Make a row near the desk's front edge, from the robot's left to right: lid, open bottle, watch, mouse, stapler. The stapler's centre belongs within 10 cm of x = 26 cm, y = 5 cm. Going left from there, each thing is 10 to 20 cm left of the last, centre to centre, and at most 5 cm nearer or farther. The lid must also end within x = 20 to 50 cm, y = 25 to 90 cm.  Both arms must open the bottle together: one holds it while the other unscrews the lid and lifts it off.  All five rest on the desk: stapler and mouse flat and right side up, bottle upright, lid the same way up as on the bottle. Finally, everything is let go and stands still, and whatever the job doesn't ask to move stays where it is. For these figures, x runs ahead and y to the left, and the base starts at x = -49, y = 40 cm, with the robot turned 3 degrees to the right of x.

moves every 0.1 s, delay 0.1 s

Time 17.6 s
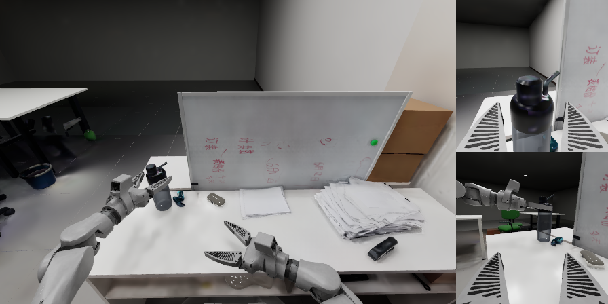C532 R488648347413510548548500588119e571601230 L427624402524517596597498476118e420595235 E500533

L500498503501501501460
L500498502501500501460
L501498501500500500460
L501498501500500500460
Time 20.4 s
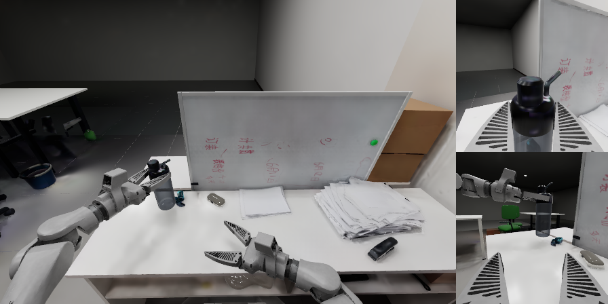C532 R488648347413510548548500588119e571601230 L437613392544516588590499456083e413591232 E500533

L522500477500515500490
L517500482500512500490
L515502483500512500490
L521502478501515500490
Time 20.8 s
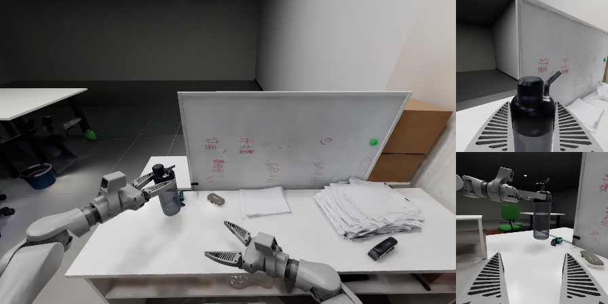C532 R488648347413510548548500588119e571601230 L444613385558516580581499441083e409589233 E500533

L517501484501512500490
L518503484500512500490
L523505480500515500490
L518504484501512500490
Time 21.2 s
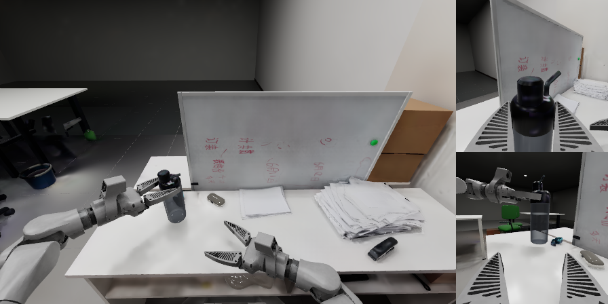C532 R488648347413510548548500588119e571601230 L452615376573516567568499426083e405586236 E500533

L516503485501512499490e485487516
L522503480501516499490e482484522
L514504484500512501490
L513500487501511501490
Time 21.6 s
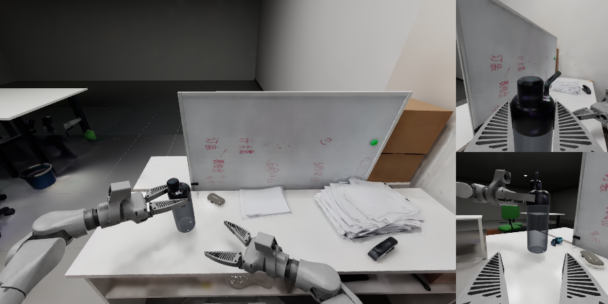C532 R488648347413510548548500588119e571601230 L461617367585515550550499414082e400582244 E500533

L522500479500515499490e490487524
L517500485500512499490e488485521
L511500487501511501490
L516500483501513501490
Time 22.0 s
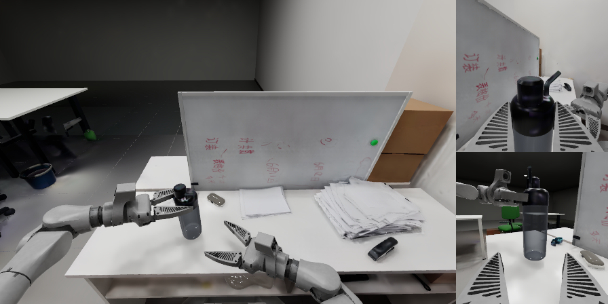C532 R488648347413510548548500588119e571601230 L469618359593514533533499406082e397577251 E500533

L514500487500510500490
L507500493501506500490
L508502493501505500490
L507503492500505500490e495489513
